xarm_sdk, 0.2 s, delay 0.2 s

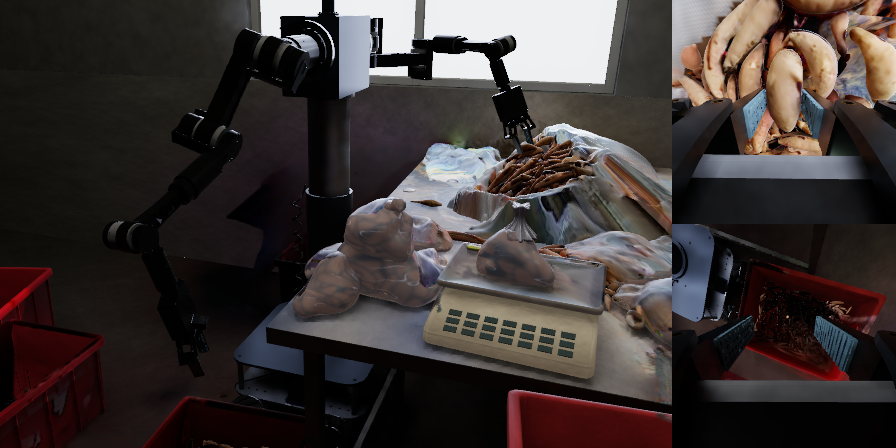R 17 -773 -128, 13 25 -96, 37 -91 -19, 68. L 649 328 192, 41 -1 -91, 70 65 30, 39. Base. Camera 707 -1780 641, -31 89 -34, 94 34 0
right.set_servo_cartesian([17.1, -773.4, -128.3, -169.0, -12.3, 19.9])
right.set_gripper_position(686)
left.set_servo_cartesian([649.4, 327.9, 191.5, 161.7, 15.7, 127.7])
left.set_gripper_position(395)
base.move(0.0, 0.0, 0.0)

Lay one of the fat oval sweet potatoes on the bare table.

right.set_servo_cartesian([17.2, -773.5, -128.3, -169.0, -12.3, 19.9])
right.set_gripper_position(707)
left.set_servo_cartesian([652.0, 330.1, 213.7, 161.7, 15.7, 127.9])
left.set_gripper_position(344)
